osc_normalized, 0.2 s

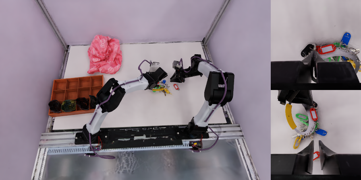R 349 -221 79, 15 83 -53, 98 -18 -1, 15. L 358 -85 46, 69 -11 -71, -17 -99 -1, 2. Camera -177 47 947, 47 -2 -89, -5 -100 0

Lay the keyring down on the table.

[0.001, -0.002, -0.001, -0.006, 0.000, -0.001, 0.66, -0.002, -0.004, 0.000, 0.000, 0.000, 0.000, 1.00]
